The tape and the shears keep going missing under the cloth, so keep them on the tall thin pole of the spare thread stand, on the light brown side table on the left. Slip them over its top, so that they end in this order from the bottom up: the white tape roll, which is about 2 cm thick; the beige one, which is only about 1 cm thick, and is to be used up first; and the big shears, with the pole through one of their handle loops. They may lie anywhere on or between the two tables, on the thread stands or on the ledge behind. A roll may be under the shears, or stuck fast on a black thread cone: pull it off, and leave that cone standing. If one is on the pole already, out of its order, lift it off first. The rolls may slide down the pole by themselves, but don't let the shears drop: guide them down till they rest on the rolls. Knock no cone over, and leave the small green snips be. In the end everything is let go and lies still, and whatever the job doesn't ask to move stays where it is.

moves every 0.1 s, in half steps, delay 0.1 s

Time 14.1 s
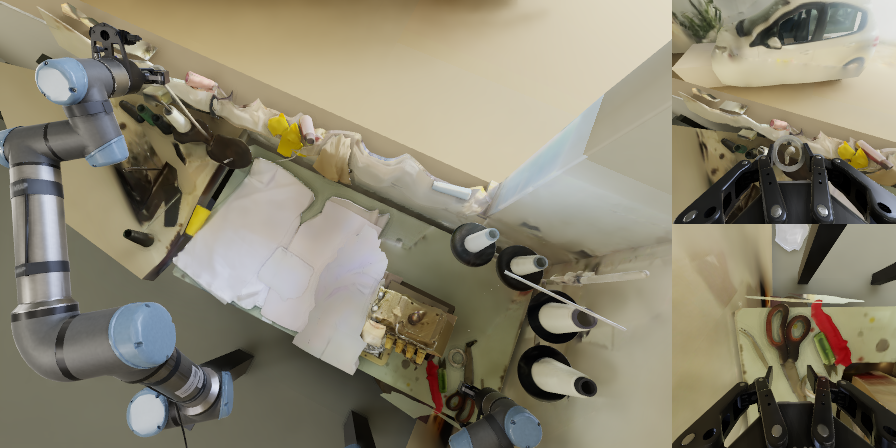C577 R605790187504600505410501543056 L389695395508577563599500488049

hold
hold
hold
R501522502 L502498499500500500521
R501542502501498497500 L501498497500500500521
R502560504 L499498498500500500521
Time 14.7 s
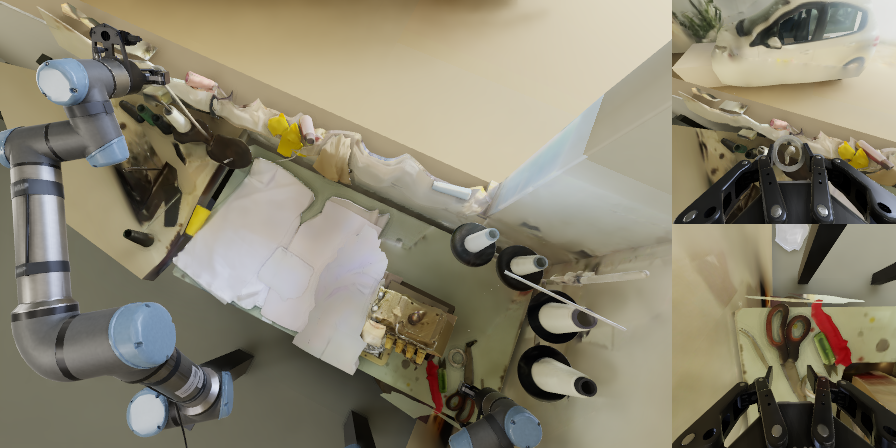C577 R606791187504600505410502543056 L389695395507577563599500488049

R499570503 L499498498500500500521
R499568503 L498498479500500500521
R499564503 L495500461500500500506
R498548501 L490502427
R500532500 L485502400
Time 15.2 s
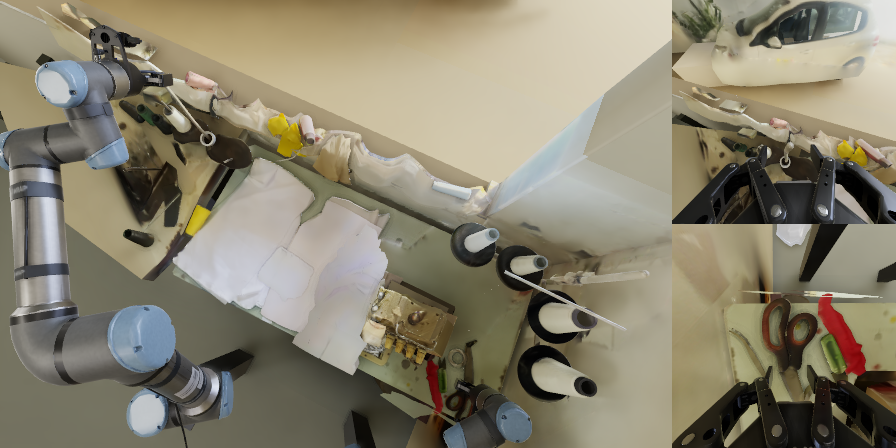C577 R606800188505600505409502542056 L389694390507577563599500488070

R500520500501498502460 L485502400
R500510500501498502460 L487504408
R500506500501498502460 L491504435
L494504459
R499502498500500500460 L495502478
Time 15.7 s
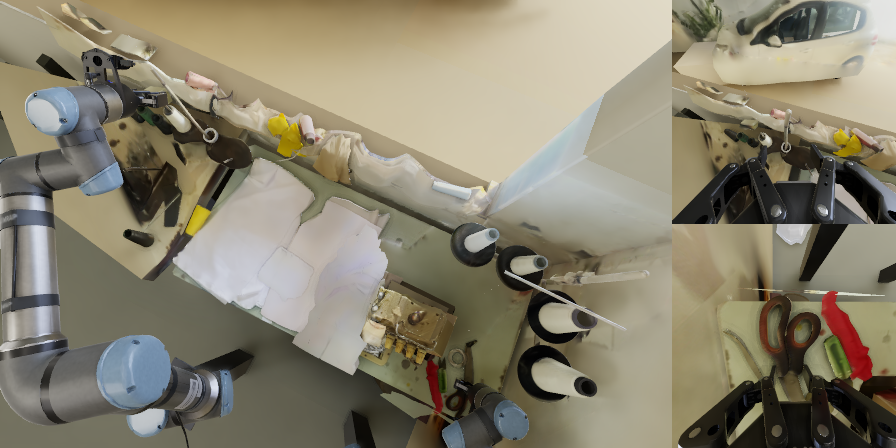C577 R606802188504600506409502541045 L387695378507577563599500488070

R499502498500500500460 L498502490
R500488494500502500460 L498502496
R500474489
R497452488
R495432489
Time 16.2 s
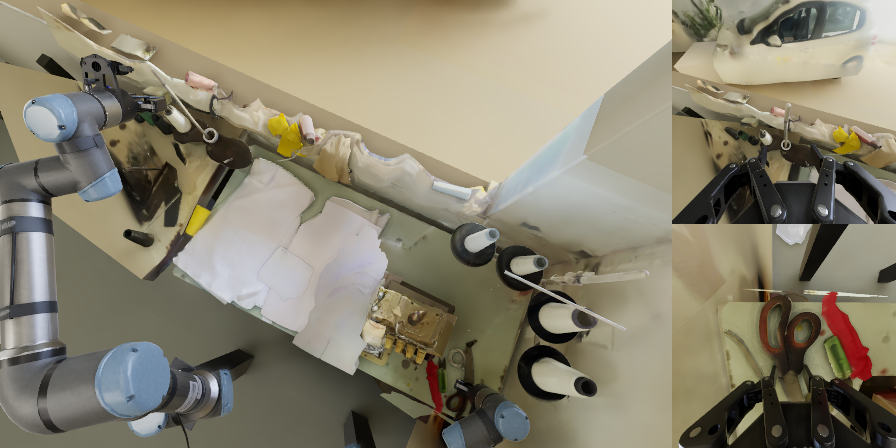C577 R606800187504600506409501542045 L387695377507577563599500488070

R496428491
R494430491
R496448495
R497464497
R499478498
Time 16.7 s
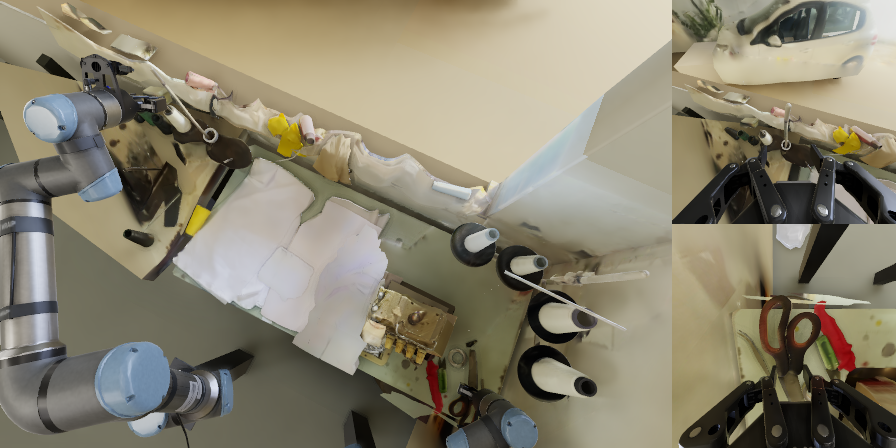C577 R605791186504600506409501542045 L387695377507577563599500488070

R499488498
R500492500
R500496500
hold
hold
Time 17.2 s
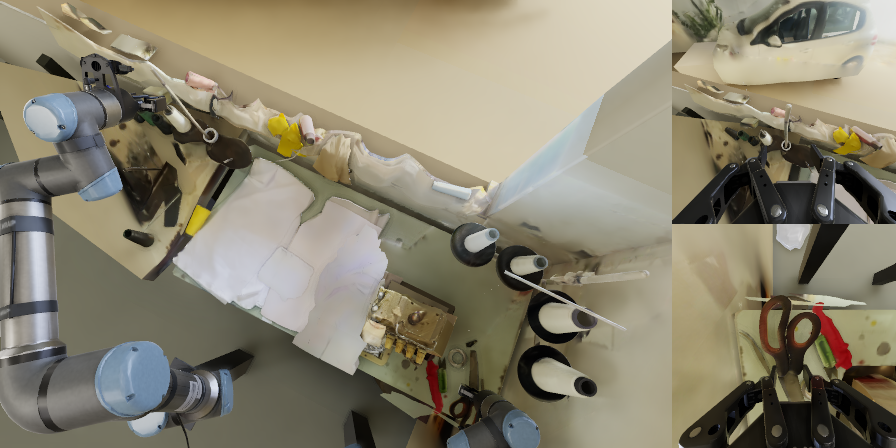C577 R605790186504600506409502542045 L387695377507577563599500488070

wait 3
R498478501500492500490
R494454500500484500490
R486406503500466500490
R480366504500454500490
R474326506501440502490
R468298506503430501490
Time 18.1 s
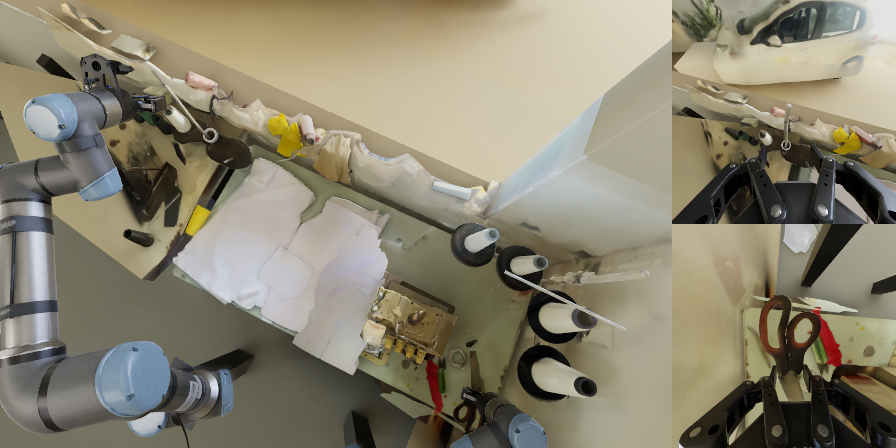C577 R603775186503600506403501525045 L387695377507577563599500488070

R463282511503424501490
R456272514503420501490
R440276527503414501490
R423282540503408501490
R397308561503404501490
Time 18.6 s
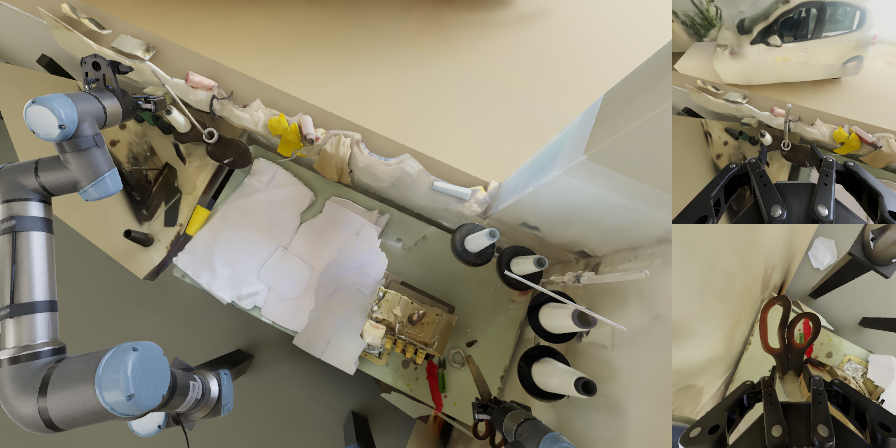C577 R598745189500600508401501488045 L387695377507577563599500488070

R377330580503400501490
R354370602501400502490
R339402619501402502490
R327438633501406502490
R320468642501412502490
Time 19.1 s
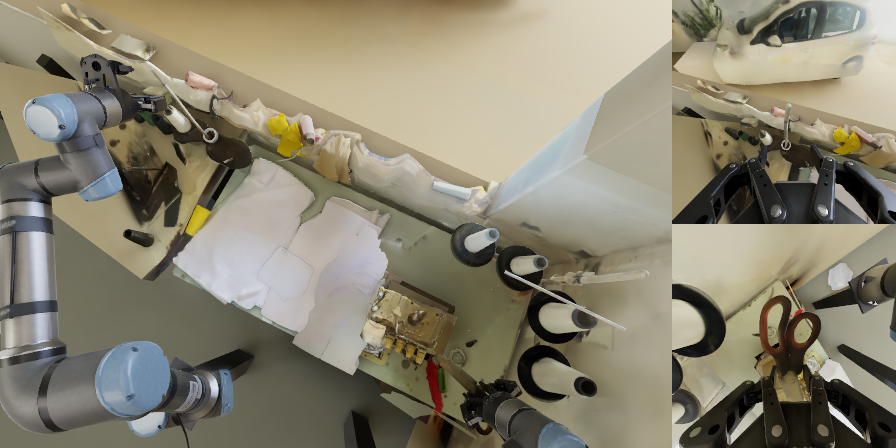C577 R578723203495600508420501441045 L387695377507577563599500488070

R315486646500416500490
R314498649500418500490
R313506651500418500490
R313508651500418500490
R313516651500418500490
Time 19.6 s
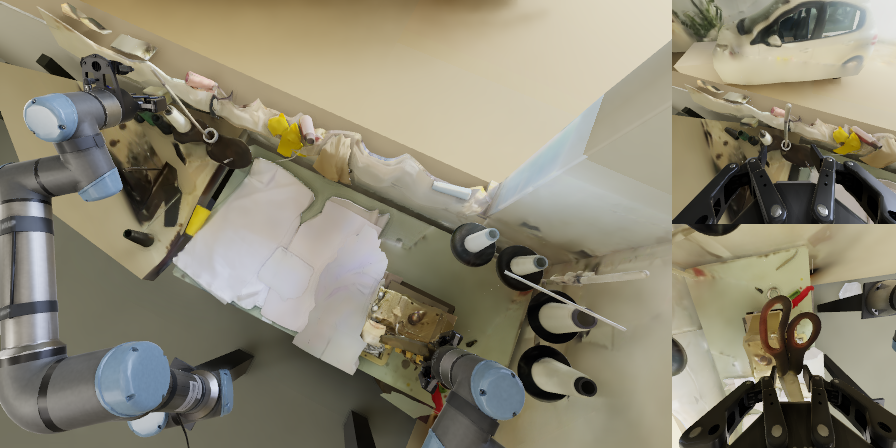C577 R551721225492600505453500412045 L387695377507577563599500488070

R313524651500418500490
R312536649501418502490
R314546649501416502490
R315562646501418502490
R318574643500418500490
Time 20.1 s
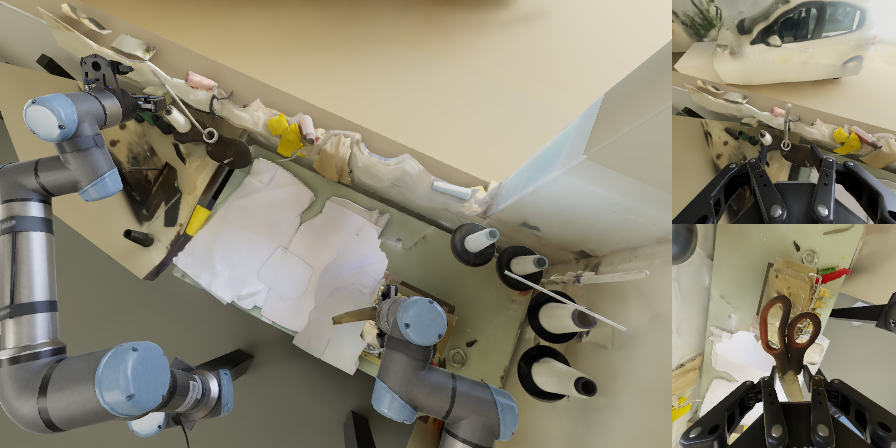C577 R523726248490599501494500400045 L387695377507577563599500488070

R320590637500420500490
R323602634500422500490
R329616627500426500490
R334626623500426500490
R338638617501428502490
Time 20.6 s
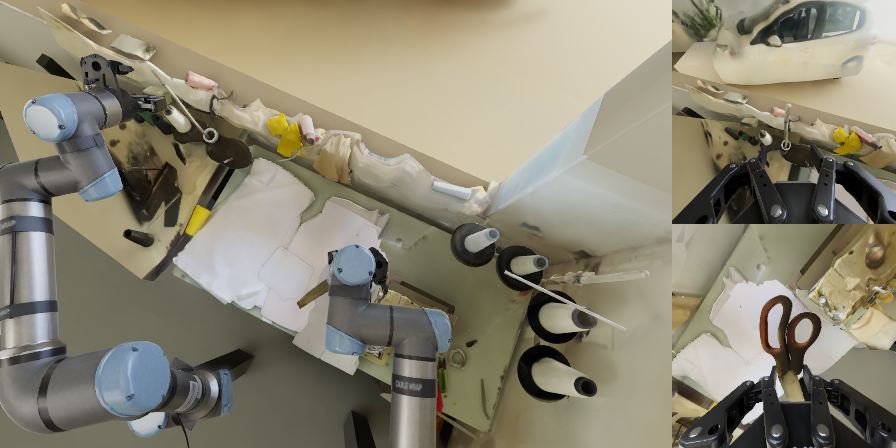C577 R497740268490599497534500406045 L387695377507577563599500488070

R343646613503428501490
R346652610503430501490
R348656609503430501490
R350660608500430500490
R351662606500430500490
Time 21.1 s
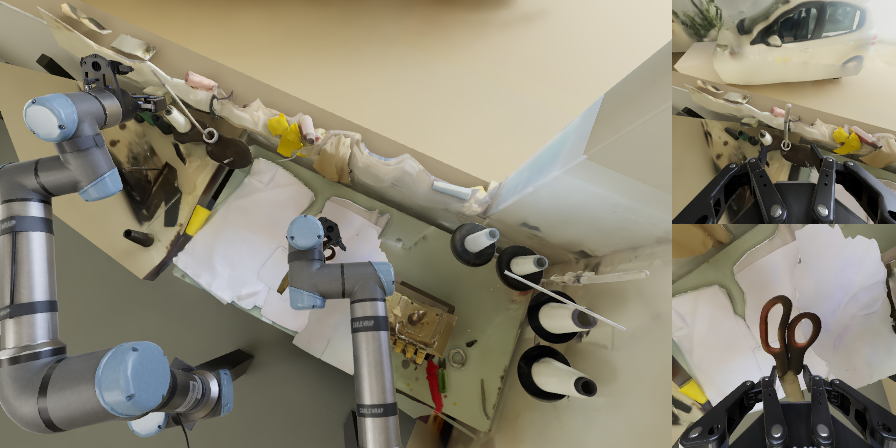C577 R472764287491599494568502427044 L387695377507577563599500488070

R374664590500442500490
R397666572500452500490
R431662547500468500490
R457658528500480500490
R476630514500490500490
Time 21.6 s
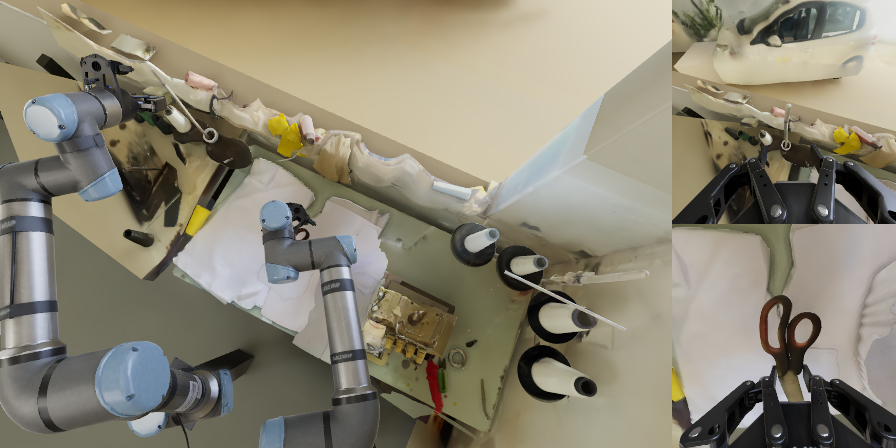C577 R458785297493599492583502444044 L387695377507577563599500488070

R487604505
R494580500
R497560499
R497542499
R497528499
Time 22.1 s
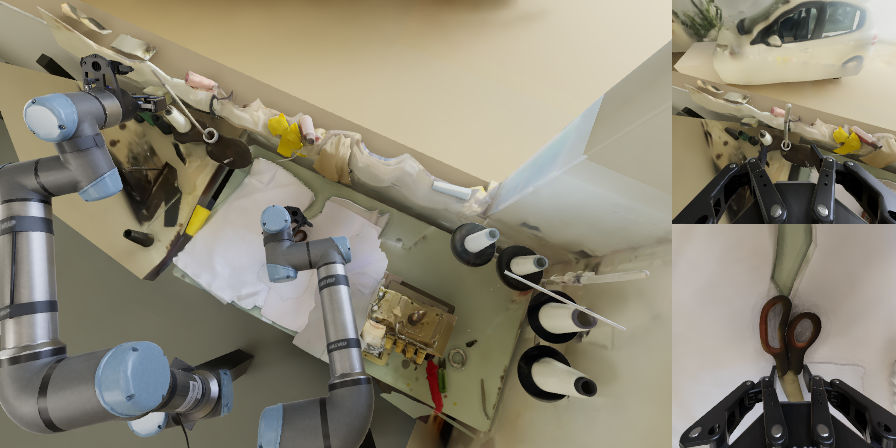C577 R457798298493599492584502445044 L387695377507577563599500488070

R497518499
R497512499
R499510498
R499508498
R499506498
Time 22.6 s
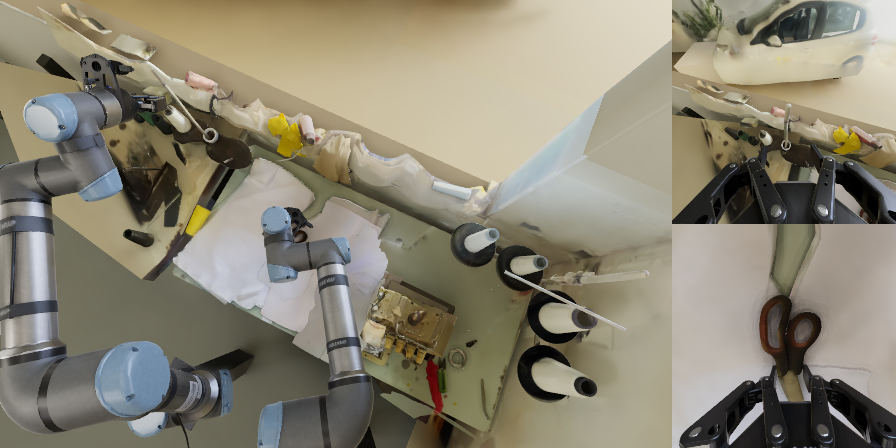C577 R457800298493599492584502445044 L387695377507577563599500488070

hold
hold
hold
hold
hold
R500498500500500500517
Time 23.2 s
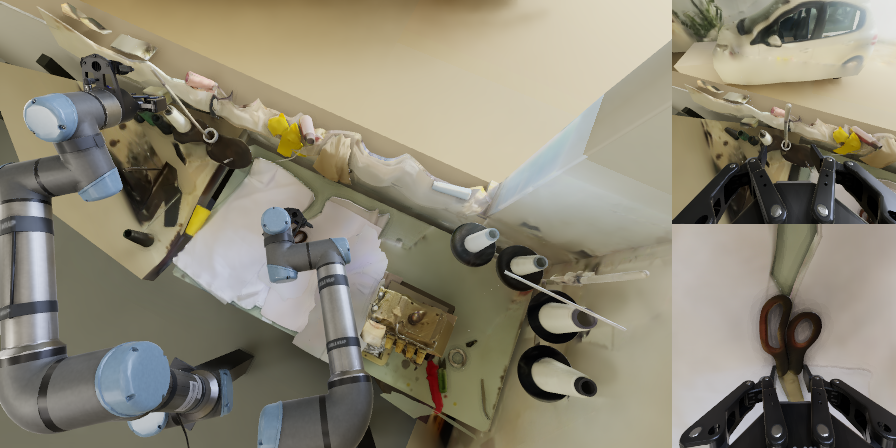C577 R457800298493599492584502445044 L387695377507577563599500488070

R500498500500500500517
R500498500500500500517
R500498500500500500517
R500476500500500500517
R503452501
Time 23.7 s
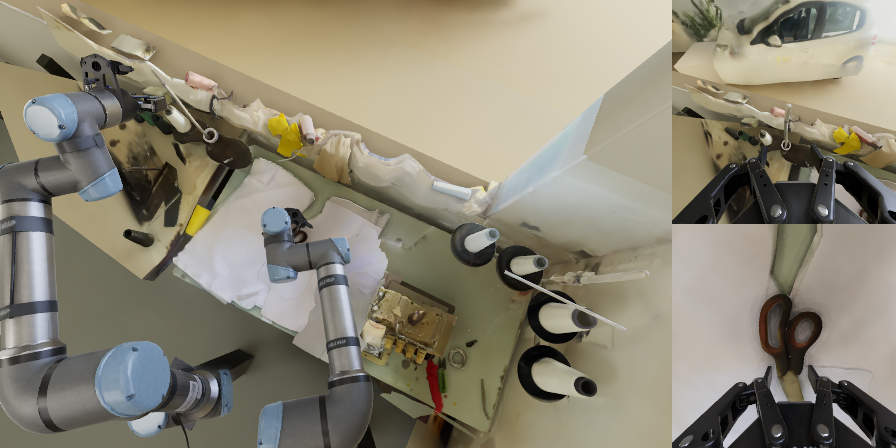C577 R457800298493599492584502446061 L387695377507577563599500488070

R507404497
R513360495
R534330467507500497500 L516502485
R555314439510498494500 L533506469
R574312412516498491500 L567512436502502499500
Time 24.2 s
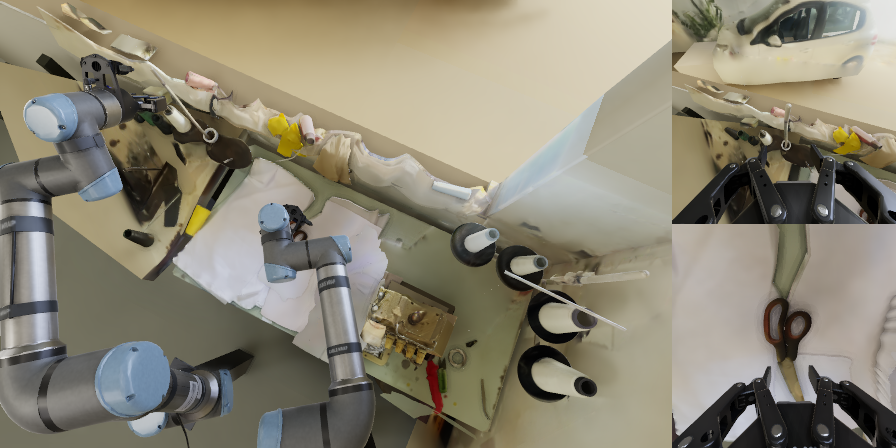C577 R460781295494600494584502446061 L389695376507577563599500488070

R588314391517498489500 L597516409504502498500
R596316379519496488500 L627522382506504498500
R600318375521496487500 L647526363506506500500
R602320373521496487500 L660530351508506499500
R601322371521496489500 L666532344508506499500
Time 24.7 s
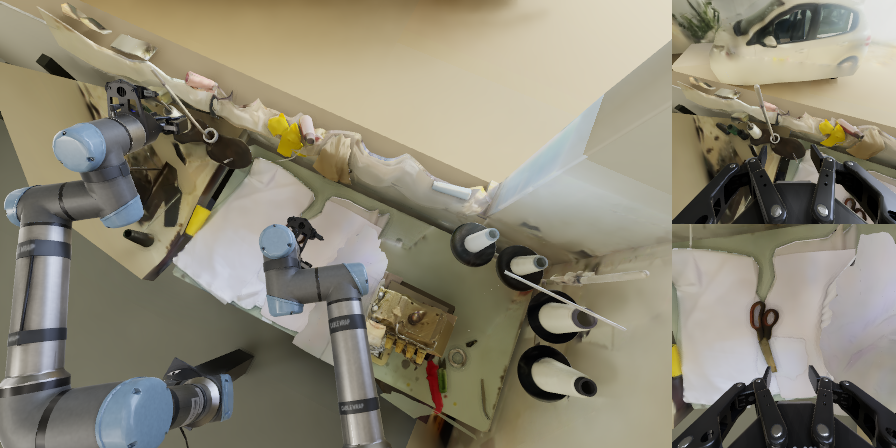C577 R473754277500600503585501448061 L408698358509575565599500486070

R601322371521498489500 L669532341507506497500
R600322369521498489500 L670534338507506497500
R602322368521498487500 L670534338506506498500
R601322366519498488500 L670534338506506498500
R601322366519496488500 L670536338506506500500
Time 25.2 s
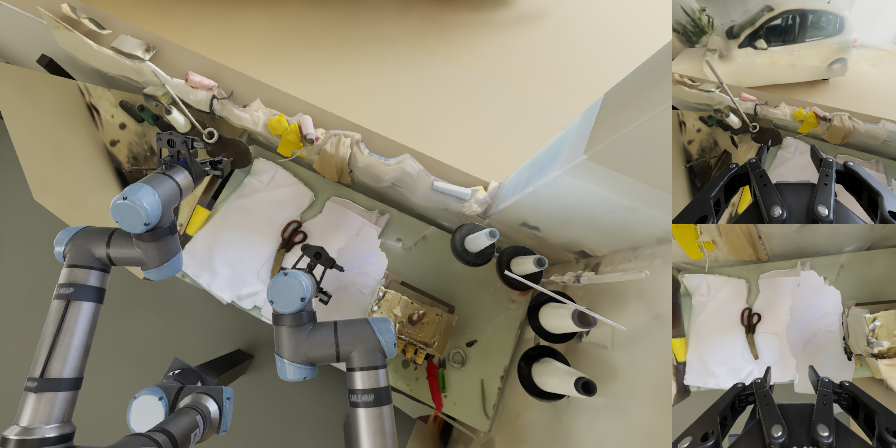C577 R488728258506599514586502450061 L434703335512573567598500483070

R601324366519496488500 L670536338506506500500
R601324366519496488500 L669538337506504498500
R601324366519496488500 L669538337
R601324366519498488500 L667538337504502498500
R600324364521498487500 L667538337
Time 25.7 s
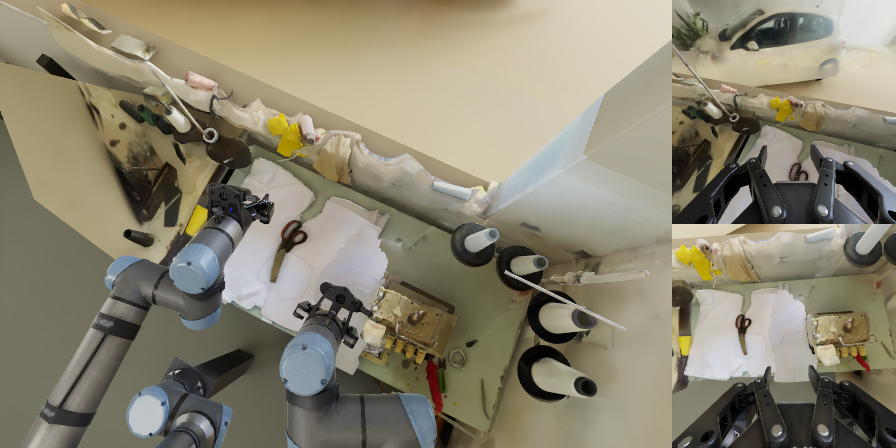C577 R503701239512596524588501452061 L460709310514571569598500480070

R599324365521498487500 L667538337504502498500
R599322365521496487500 L667538337
R599322365521496487500 L667542337504504498500
R599322365521496487500 L667542337
R593332372519496488500 L667542337
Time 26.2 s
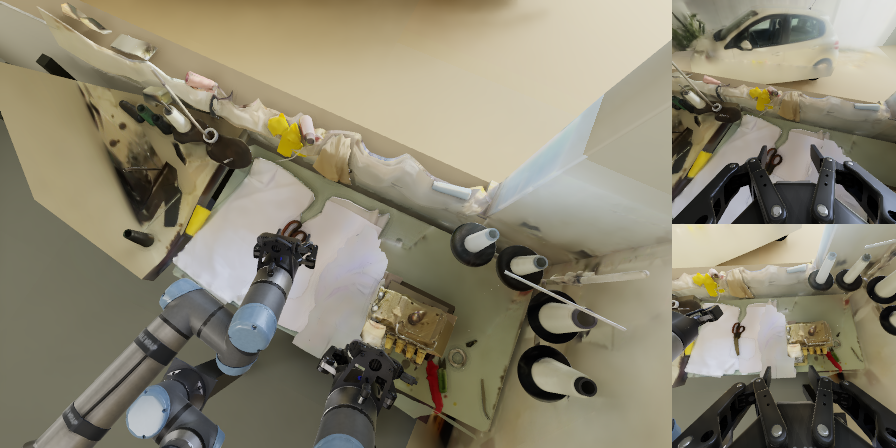C577 R517678221517593533589501454061 L482714289515570570598499479070

R585342379518498491500 L669542337504504500500
R569372399514498492500 L669540337
R553398418512498493500 L669540337
R533432443507500495500 L669540337504502498500
R520458464 L669540337504502498500
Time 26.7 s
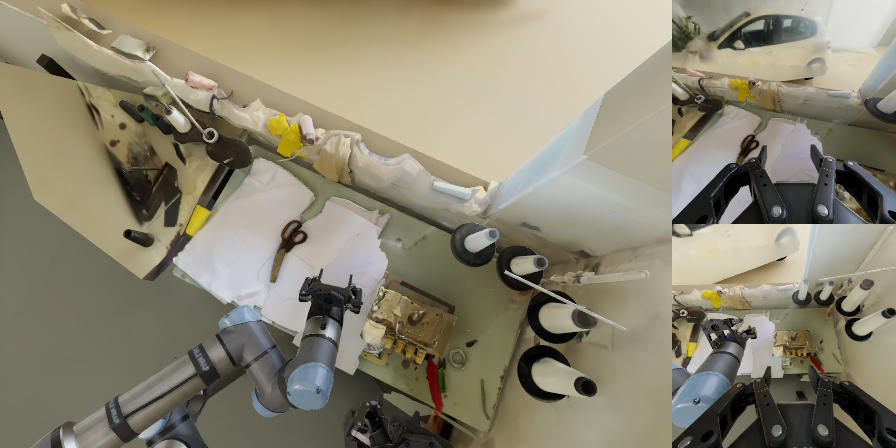C577 R528658206520589541589500455061 L508720264516569571598500478070

R511476478 L669540337
R504486488 L669540337504504498500
R501492493 L669540337
R500494494 L669540337504504500500
R500496496 L668542335
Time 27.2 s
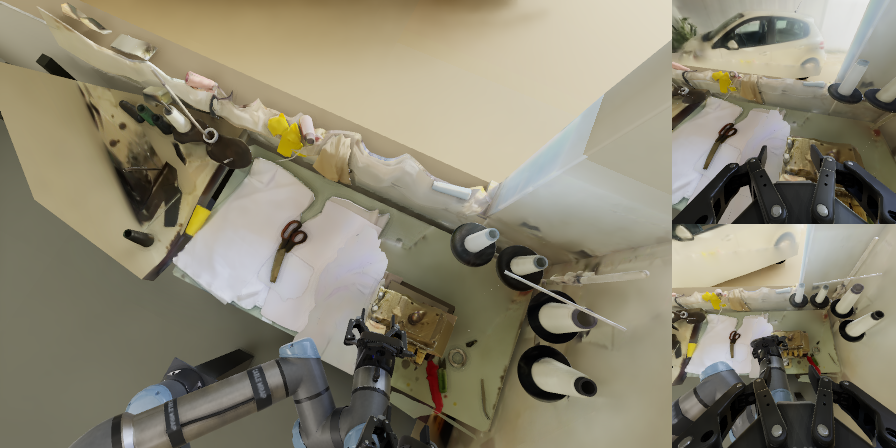C577 R529655204521589541589500455061 L534726240518568571597499477070

R500498496 L668542335504502500500
L668542335504502498500
L669542337
L669552341504504498500
L670560345
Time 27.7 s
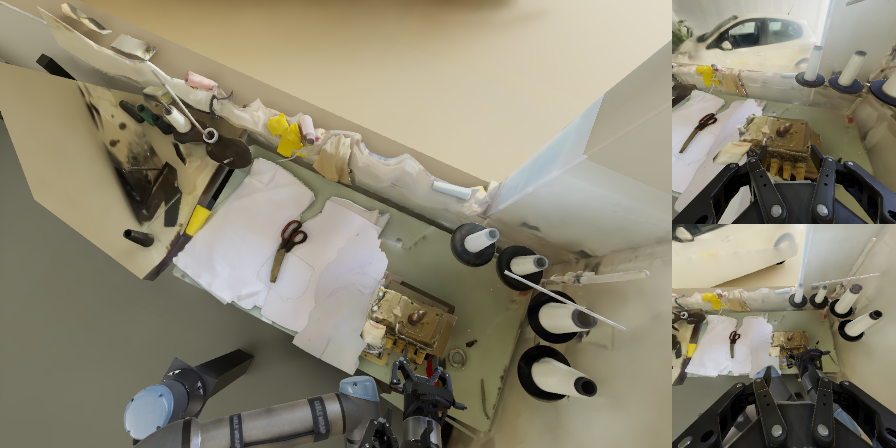C577 R530655203521589541589500455061 L559732216519566572597499475070

L666590366506504500500
L661616387508506499500
L646650424512508497500
L633676455514510497500
L618694482514510497500
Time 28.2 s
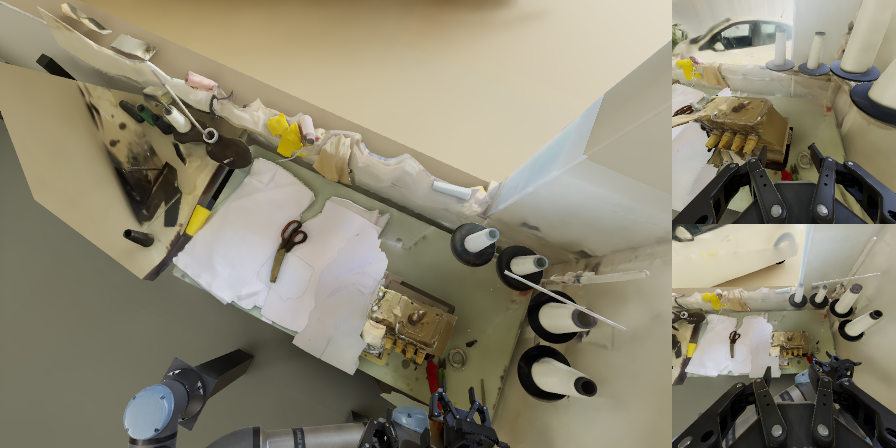C577 R530655203521589541589500455061 L585751199522562575596500472070

L607706502514510497500
L586702521512508497500
L568692535507506497500
L547658537506504498500
L531626539
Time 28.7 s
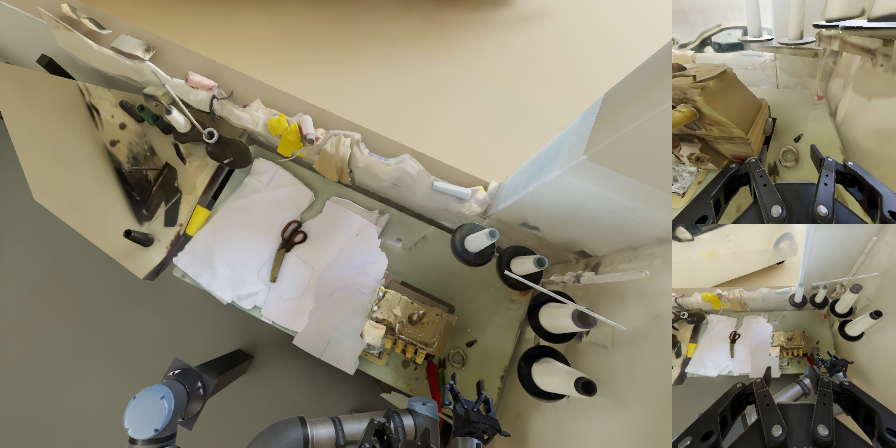C577 R530655203521589541589500455061 L598779201526558577595500468070

L518584529
L510552520
L505530511
L502516506
L501508502
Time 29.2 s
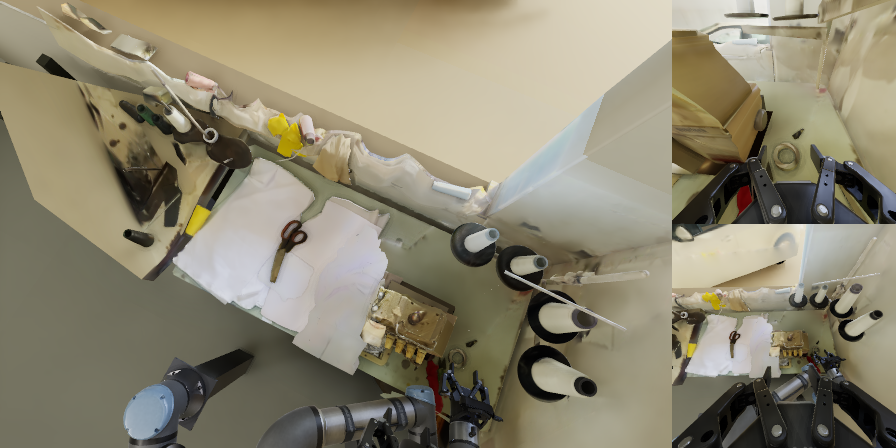C577 R530655203521589541589500455061 L600787204527557577595500468070

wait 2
L499496498
L499494498
L499494498
L499494498
L499494498
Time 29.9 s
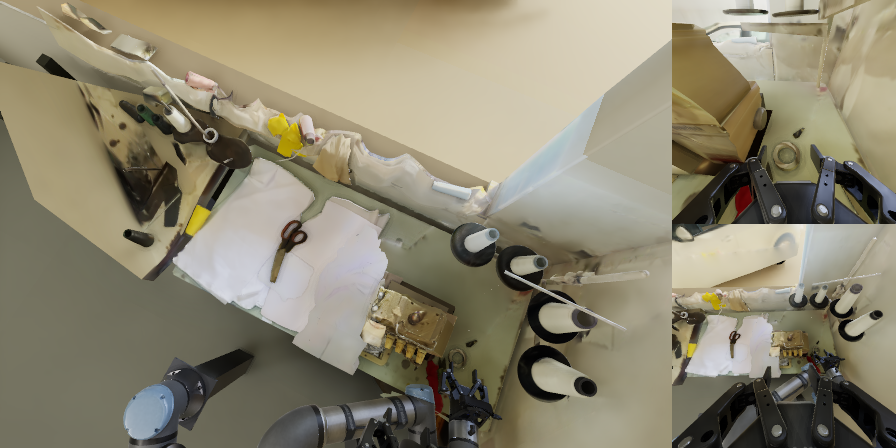C577 R530655203521589541589500455061 L600788205526558577595500468070

L500494500
hold
hold
hold
hold
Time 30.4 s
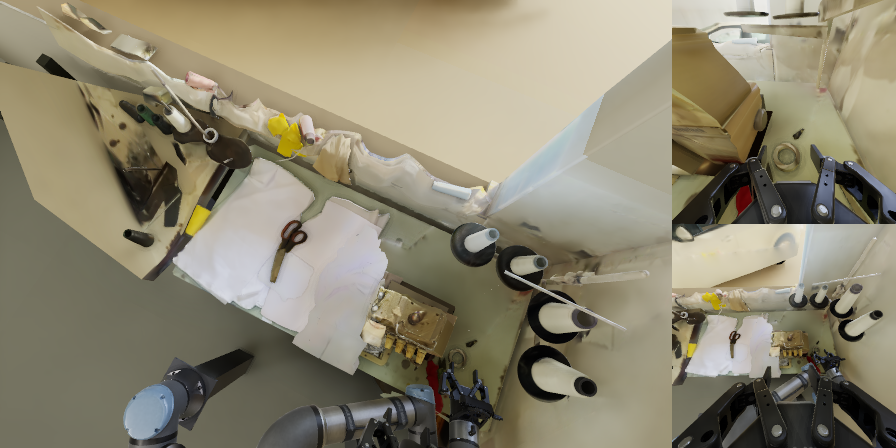C577 R530655203521589541589500455061 L600787204527557577595499468070

hold
L502516504
L506530509
L509550516
L509570522
L511568526
L510566524
L507558523
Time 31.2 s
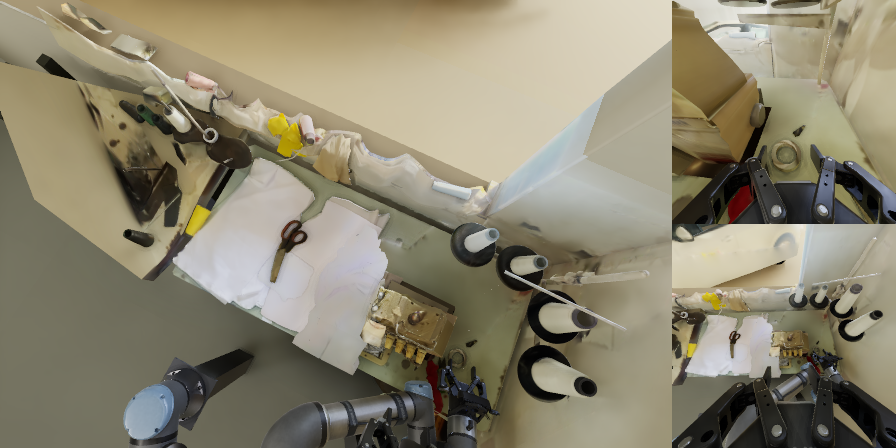C577 R530655203521589541589500455061 L601795207527557577595500467070

L506552521
L505538517
L503526512
L503516507500500500460
L502510504500500500460
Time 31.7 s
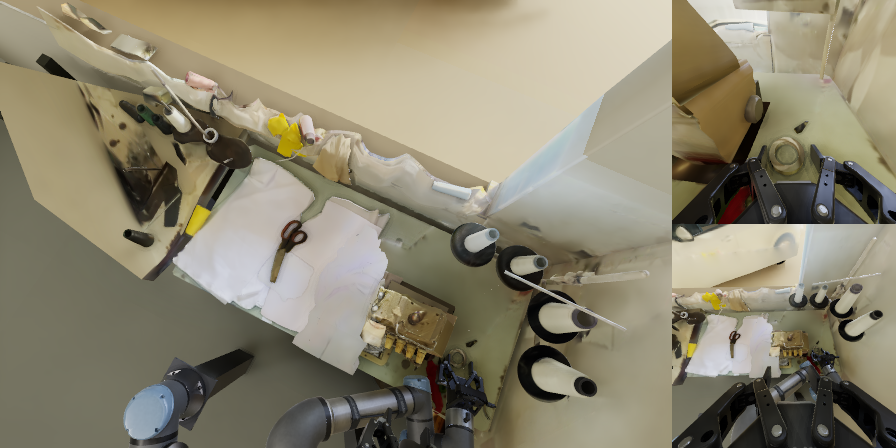C577 R530655203521589541589500455061 L602800209527557577595500467070

L502506504500500500460
L502506504
L500504504500500500460
L499504503500500500460
L498490501501500502460
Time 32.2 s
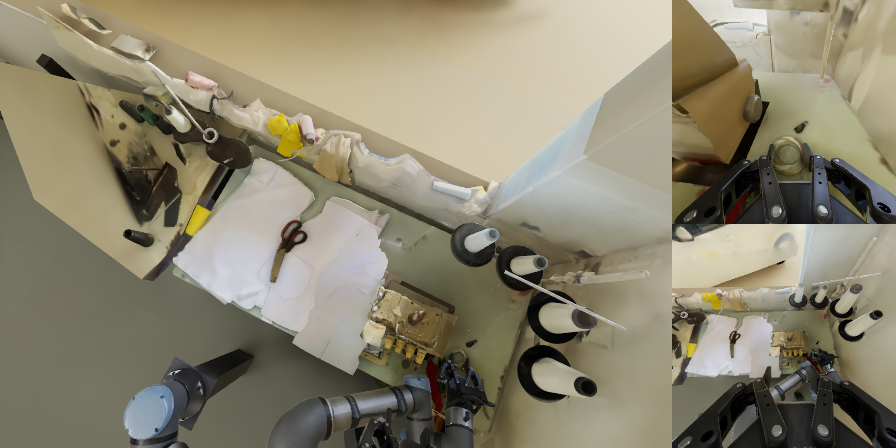C577 R530655203521589541589500455061 L602800209527557577595499467049

L498476501501500502460
L495458489
L491438478
L491434471
L489440468
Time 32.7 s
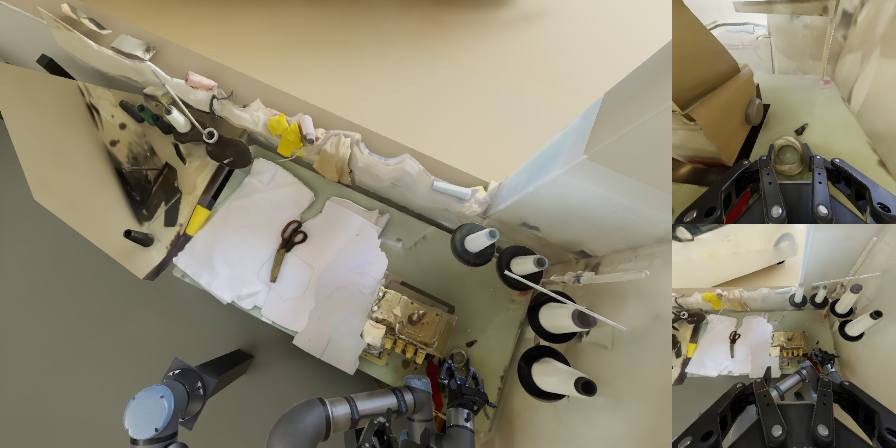C577 R530655203521589541589500455061 L601796208527557577595500467049

L491456473
L492470481
L495480489
L497486493
L498490494
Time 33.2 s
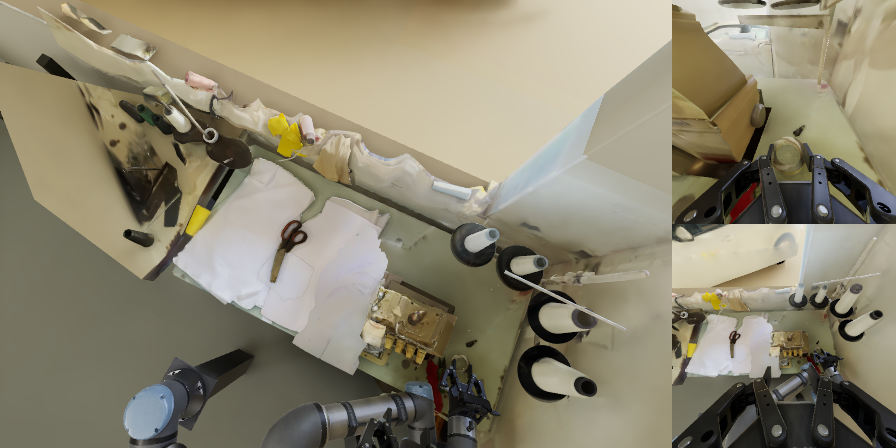C577 R530655203521589541589500455061 L600792206527557577595500467049

L498490496
L498492496
L499494498
hold
hold
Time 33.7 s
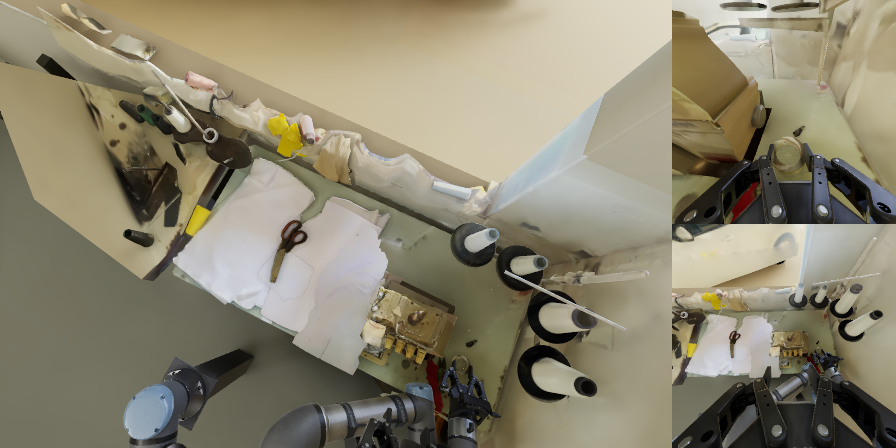C577 R530655203521589541589500455061 L600791205527557578595500467049

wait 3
L497480493498498501490
L492460486
L482414471498496501490
L475374459500494500490
L464338448500494500490
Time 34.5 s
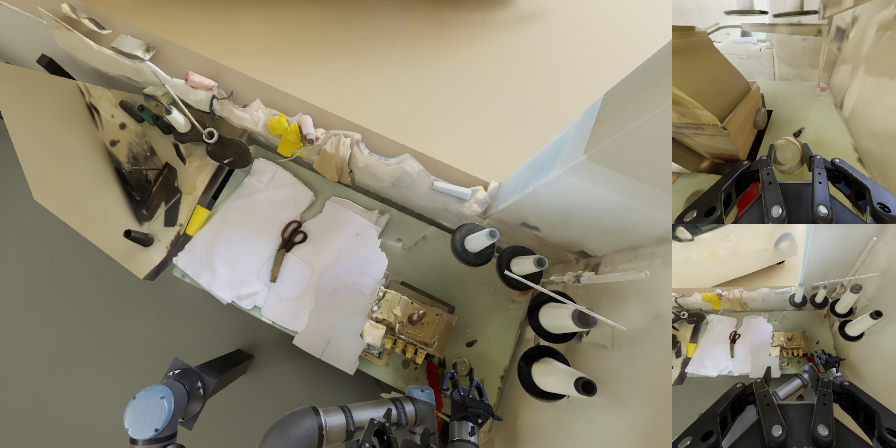C577 R530655203521589541589500455061 L599784203526558577595500469049

L457312442500492500490
L439298456500492500490
L422292473501490502490
L398306513501492502490
L376326550501494502490
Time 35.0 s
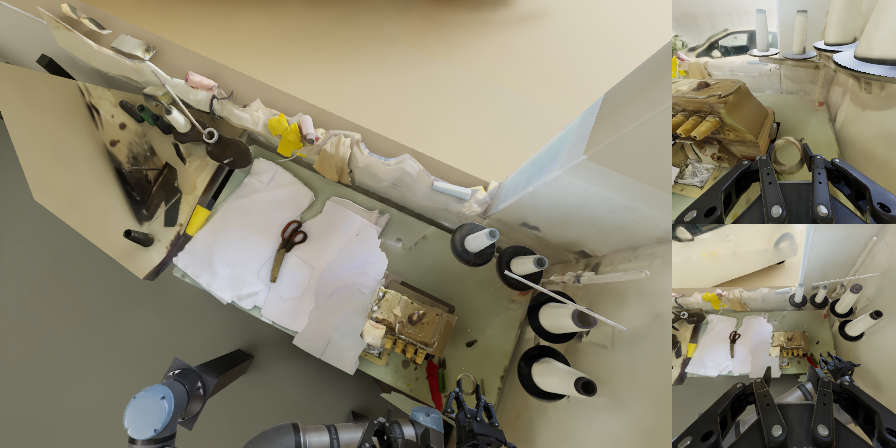C577 R530655203521589541589500455061 L589753197522558579596501473049

L359360589
L349388622500496500490
L344412641
L340426653
L338434660500496500490
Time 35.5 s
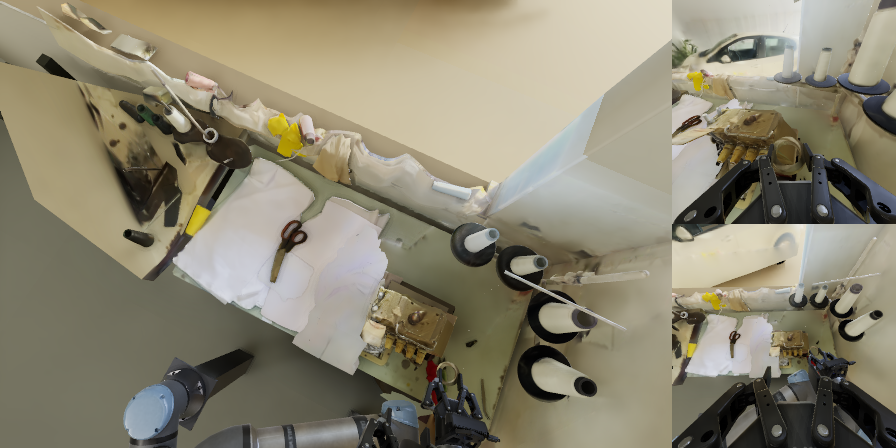C577 R530655203521589541589500455061 L569736212520558579597501475049

L337438663
L338440665
L338442665
L338442665502498499490
L338442665
